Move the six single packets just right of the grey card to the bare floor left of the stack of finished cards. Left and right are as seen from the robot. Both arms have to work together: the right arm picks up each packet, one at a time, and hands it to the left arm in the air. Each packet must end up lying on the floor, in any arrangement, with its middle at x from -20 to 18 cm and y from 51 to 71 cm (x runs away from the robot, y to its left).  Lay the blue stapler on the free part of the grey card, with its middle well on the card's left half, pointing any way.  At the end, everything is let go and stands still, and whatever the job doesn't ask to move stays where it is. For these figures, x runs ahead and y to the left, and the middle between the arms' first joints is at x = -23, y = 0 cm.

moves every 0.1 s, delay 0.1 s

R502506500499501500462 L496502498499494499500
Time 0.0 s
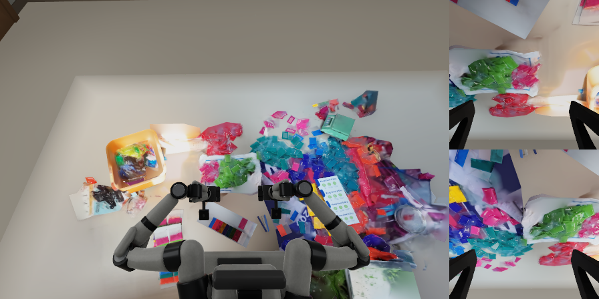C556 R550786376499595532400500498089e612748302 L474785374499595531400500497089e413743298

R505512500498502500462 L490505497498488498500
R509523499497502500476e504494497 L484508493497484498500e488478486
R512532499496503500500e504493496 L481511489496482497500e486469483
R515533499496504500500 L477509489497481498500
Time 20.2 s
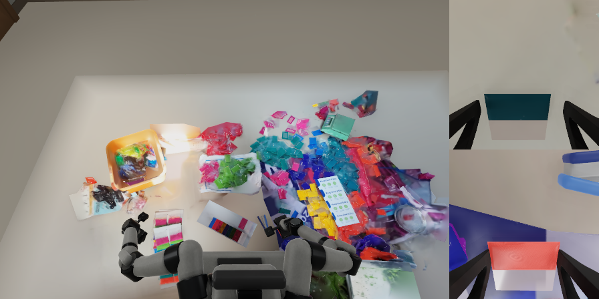C556 R572863357499600500462499592061e609754299 L379862348503600500588498452078e415754292

R480452504497501509500 L516452500499497491500
R467454505495500514500 L529456501498495486495
R459462504495500517500 L538464501497494484495
R453466504495500518500 L545468503498494482492
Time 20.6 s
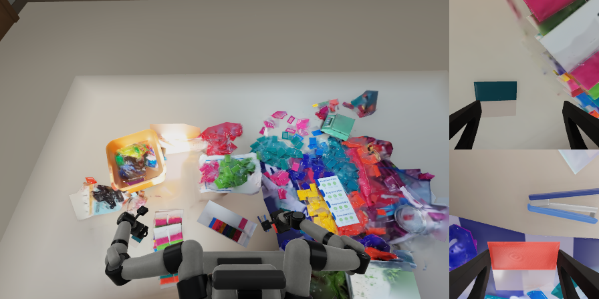C556 R557845359477597494464497593061e611747300 L393844350525597499589477460072e409740288

R450467503494500518500 L548468505498495481492
R450466505494500518500 L545467504498494482492
R446464506495499519500 L545466505498494483492
R445464504495499519500e493515505 L546467504498494482492
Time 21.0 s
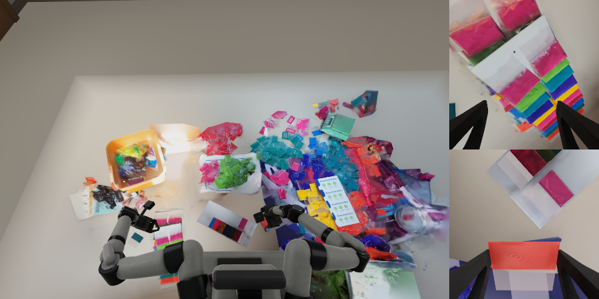C556 R541834360457589488466497594061e610748301 L411832352548588500583455468061e407734288

R447465504495499519500e491518505 L546468504498494482493
R453471502495499520500 L538473503498494482500
R460479497494499519500 L532478503498494482500
R466484498493499518500 L529483502498494482500
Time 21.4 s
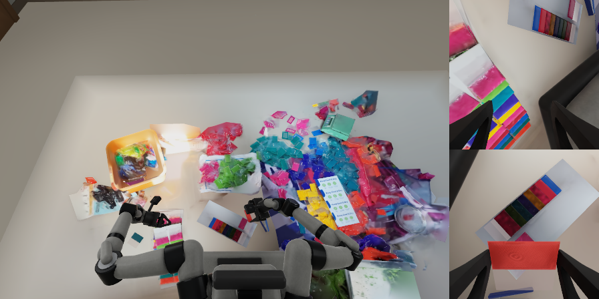C556 R522821362435574483468493594061e607754303 L428821354570572504570433476055e407730287

R467484501494499519500 L530485502498494481500
R463486501494500520500 L531489503498493481500
R462489500494500519500 L533492503498493481500
R461493500494499519500 L534498501497493481500
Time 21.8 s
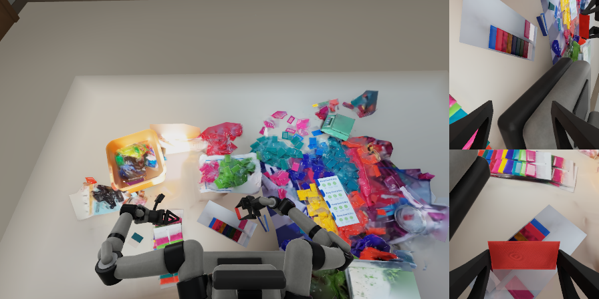C556 R507816364416550478470493595061e599764304 L444813355588547510548414484055e407733287

R461493501494499520500 L533500502497493481500
R460495501494499520500 L532502504498492481500
R460496499494499520500 L532503505498492481500
R460495498495500520500 L533504505498492481500
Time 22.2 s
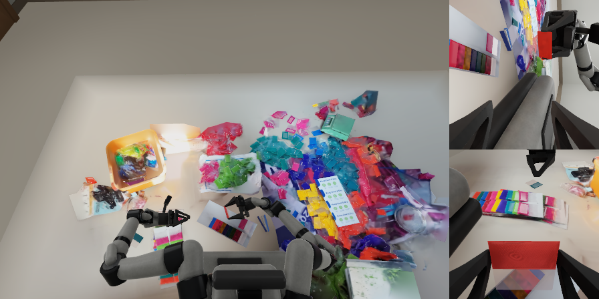C556 R494815364407528475472493596061e589774305 L456812357595525516527404489055e408740287

R462494496495500519500 L531503506498493482500
R475495496497499512500 L518504504499495489500
R479496496498499509500 L514504504499496493500
R481496497498499508500 L514503505499496494500
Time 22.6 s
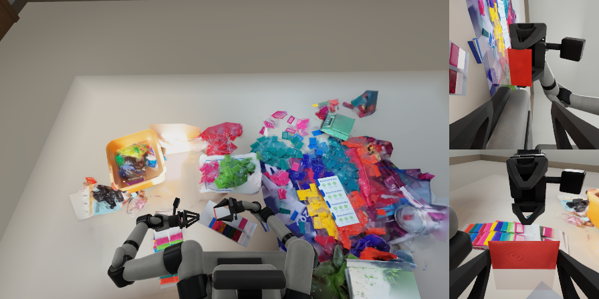C556 R483815363404509474474493596061e578782304 L466812358597507522509401492055e411748288

R480496497498500507500 L516503506499497494500
R482496494499499507500 L513506503499497495500
R491497496500499504500 L505506502499498498500
R493498496 L503506502
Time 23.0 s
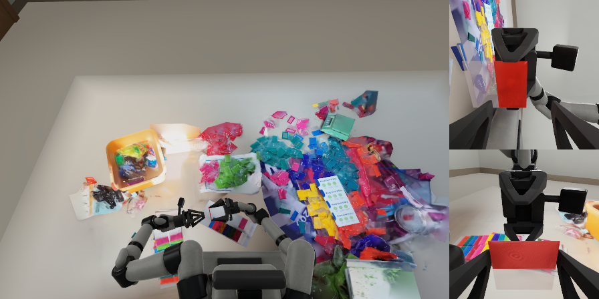C556 R477814362403501475475493597061e573784304 L472811360597498524500400493055e412752288

R494499497 L503505503
R492498498 L505505503
R492498498 L507504503
R492500496 L507503503
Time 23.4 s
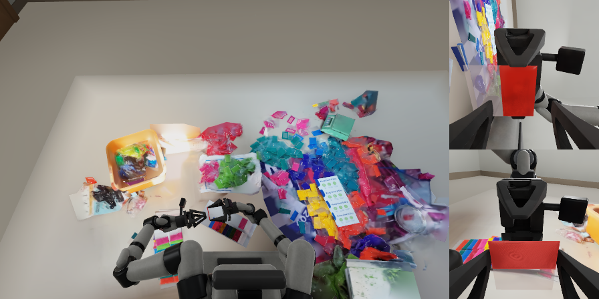C556 R475813362403500474474493596061e571784304 L474812361597499525501400494055e413753288

R492500497 L507502503
R494500497 L504501503
R496500498 L503501503501499500495
R498501498 L502500502501499500495
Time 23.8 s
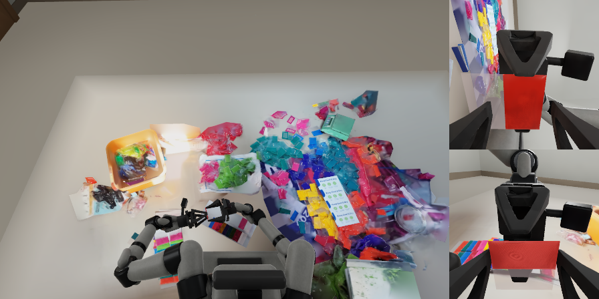C556 R474813361403500474474492596061e571784304 L475813361597499526501400494051e413754288

R498501498 L502500502501500501492
R498501498 L501501501501500501492
R498501498 L501502500501500501492
L501501500500500501492
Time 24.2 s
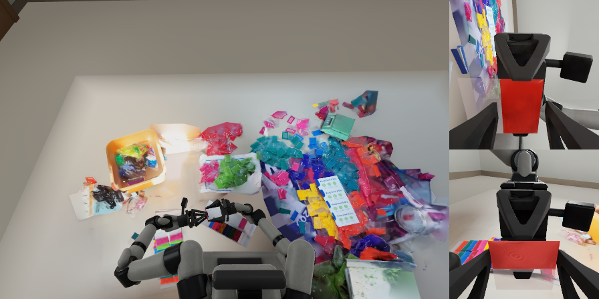C556 R474813361403500474474492596061e571784304 L476813362597499526501400493041e413754288

L501501500500500500492
L500501500500500500492
L500500500500500500492
L500500500500500500495
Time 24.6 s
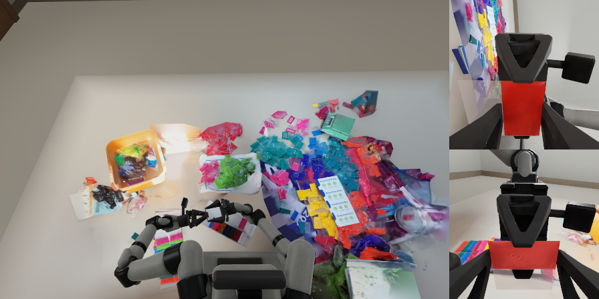C556 R473813361403500474474492596061e570784304 L476813361597500526501400494033e413754288

L500500500500500500492
L500500500500500500495
L500500500500500500495
L500500500500500500506
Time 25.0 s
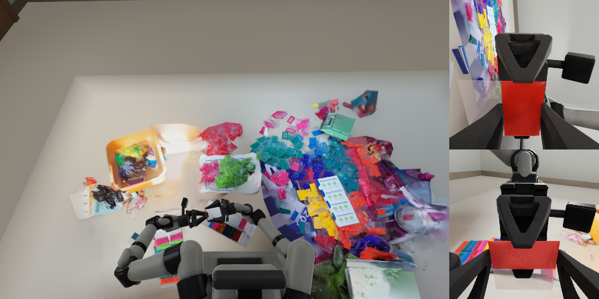C556 R473813361403500474474492596061e570784304 L476813361597500526501400494032e413754288

hold
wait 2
R500500500500500500518
R500499500500500500518
R500499501500500500512
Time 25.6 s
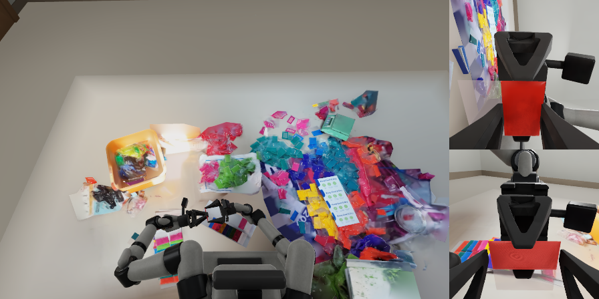C556 R473813360404500474474492596077e570784304 L476813361597500526501400494032e413754288

R501499502
R501499502
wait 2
R508500502 L493500498500501503500
R515500503 L487501497501502507500
R527502506499502496500 L477502494502504511500
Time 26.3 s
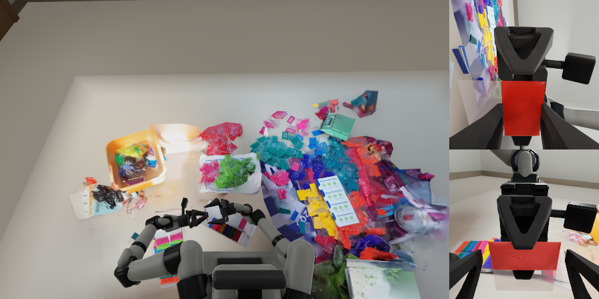C556 R474813361403500474474493596078e573784304 L474813361597502525504400494032e412752288

R537505507497504492500 L470502492502505513500
R541505509497506489500 L467502492501505513500
R540506510497507487500 L467501492501505513500
R540506508497507487500 L468502491502504513500
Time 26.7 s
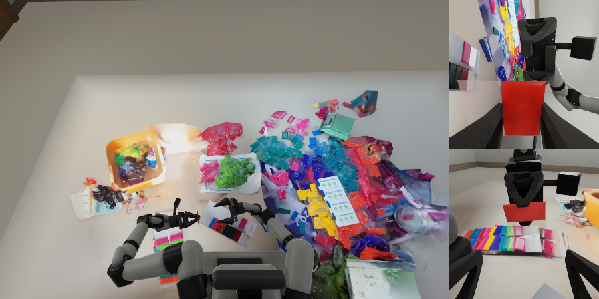C556 R488815363403512480480499598078e583780302 L463815357596520519522403491032e410744287

R540506507497507487500 L468503490502504512500
R540507507496507487500 L468504491502505512500
R539507507496507487500 L468505491502505513500
R539507508497507487500 L466505492502504513500
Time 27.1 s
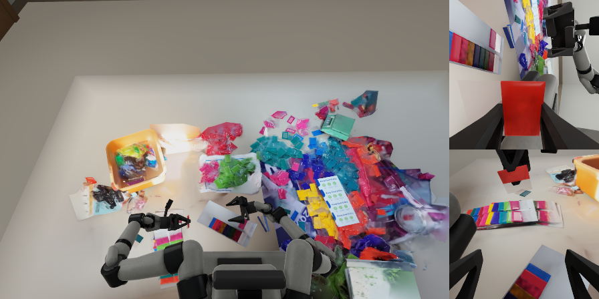C556 R503818366405529488489507599078e595773300 L451818353593535513537408488032e408737286

R539507507497506487500 L466505492502504513500
R540507507497507487500 L468505492502504512500
R540506507497507487500 L467506492502504513500
R539506507497507487500 L466507491501504513500
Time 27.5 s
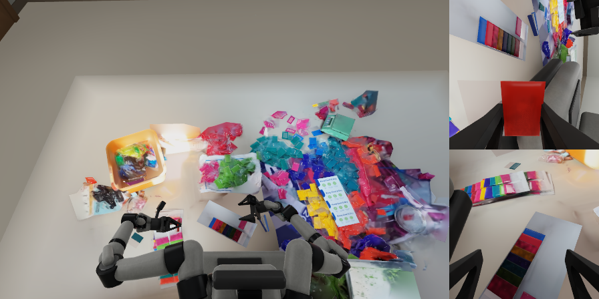C556 R517822368411545494500513599078e603765299 L439820349586550509551416484032e407732286

R539507507497507487500 L466508491501504513500
R538507507497507487500 L467508491502504513500
R538507506497507487500 L465509491502504513500
R538507506497506487500 L464510489501504514500
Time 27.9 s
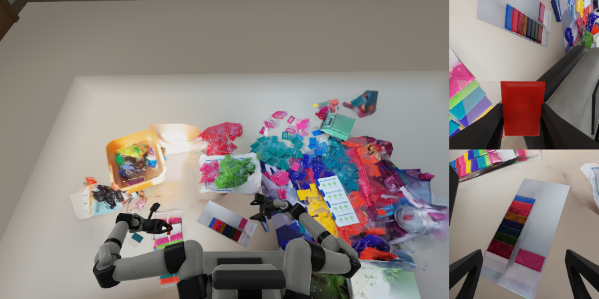C556 R532826371420560500512516598078e609758298 L427823345577564505563426477032e406728285

R538507506497506487500 L465512488501503514500
R538508506497507487500 L463512489501503514500
R538509506497507487500e506491498 L463513487500503513500
R537509505497507487500e504493498 L464514487501503513500
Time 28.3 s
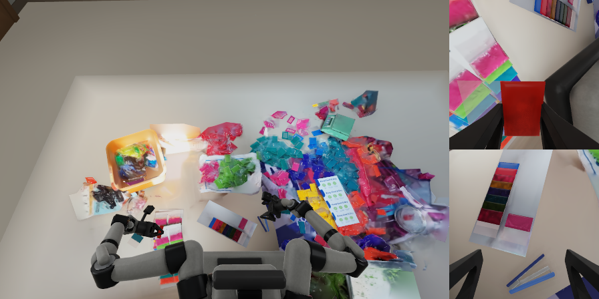C556 R546830373432573503524518595078e611752298 L416827342565576502573438472032e406725284

R536509505497506487500 L464513488501503514500
R537511504497506486500 L464514487500503514500
R536512504497506486500 L464514487501503514500
R539512505497507486500 L465515487501504514500
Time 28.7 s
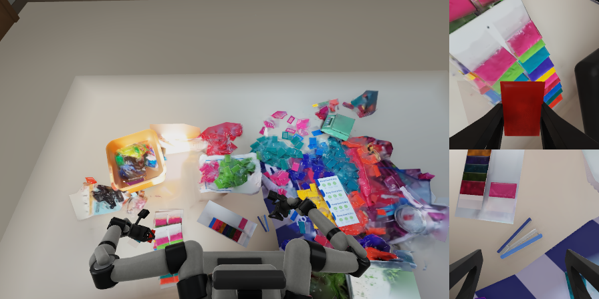C556 R559834375446584505535516592078e612750298 L404832338551586501581452467032e406724284

R539513504497507487500 L465515487500504514500
R537514504497507487500 L465516488500503513500
R536515505496506486500 L467517488501503513500
R532515505497506487500 L467518489502503513500
